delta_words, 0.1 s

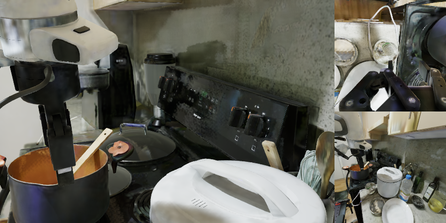R -150 196 430, -1 98 20, -39 -19 90, 50. Camera 494, 0 25 97, 100 0 0

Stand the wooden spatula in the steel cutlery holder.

R right 6 up 1 away 41 ccw 3 tipleft 1 close 1
